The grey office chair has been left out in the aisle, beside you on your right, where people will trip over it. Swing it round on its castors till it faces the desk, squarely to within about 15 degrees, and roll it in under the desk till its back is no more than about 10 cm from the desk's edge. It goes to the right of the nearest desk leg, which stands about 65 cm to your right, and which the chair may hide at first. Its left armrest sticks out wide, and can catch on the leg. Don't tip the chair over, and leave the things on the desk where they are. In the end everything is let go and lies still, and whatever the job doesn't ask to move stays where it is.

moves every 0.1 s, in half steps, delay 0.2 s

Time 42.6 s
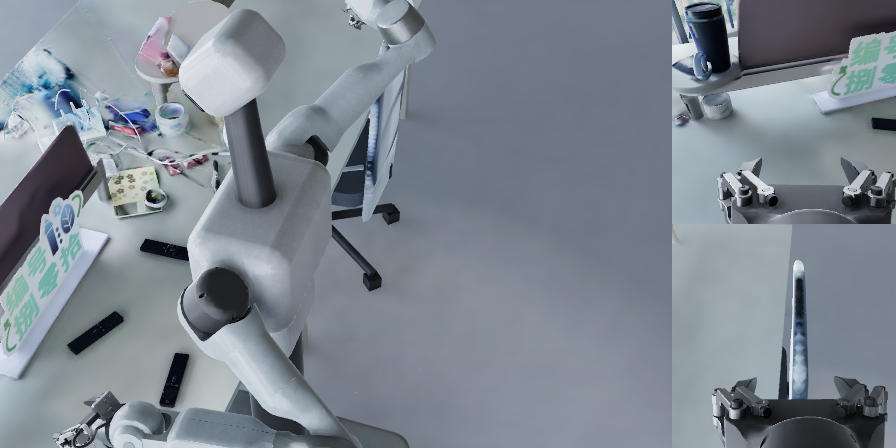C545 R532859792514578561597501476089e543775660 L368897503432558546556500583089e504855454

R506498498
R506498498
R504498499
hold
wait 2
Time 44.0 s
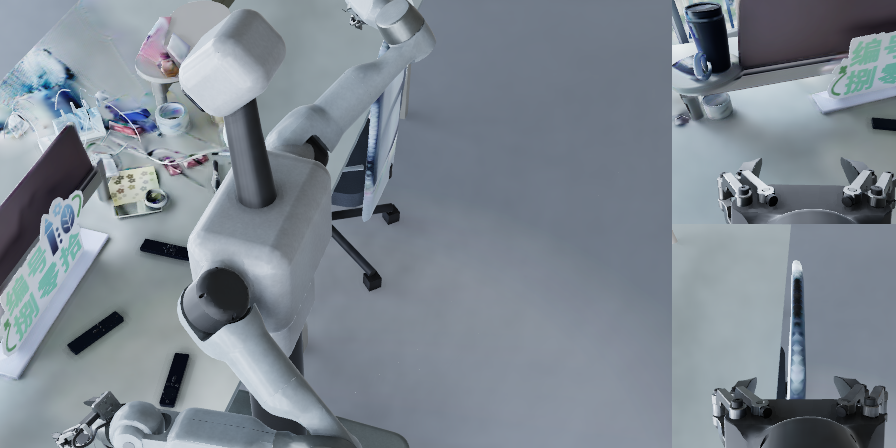C545 R533859791515578560597500475089e542774660 L368897503432558546556500583089e504855454

hold
hold
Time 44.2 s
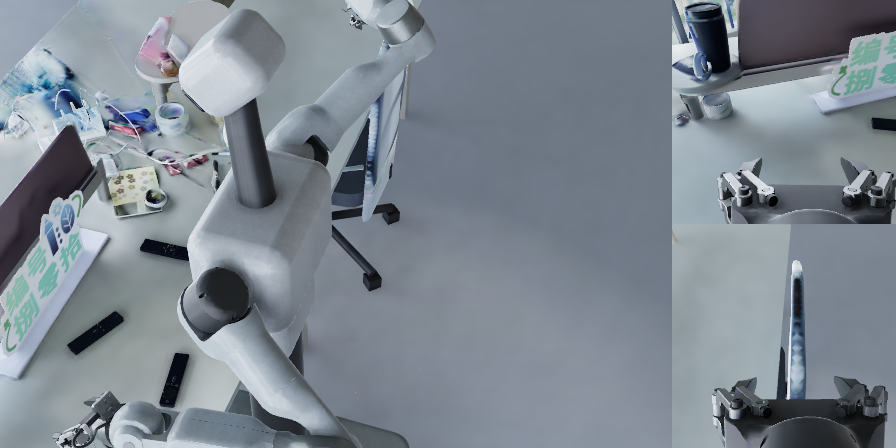C545 R533859791515578560597500475089e542774660 L368897503432558546556500583089e504855454

done
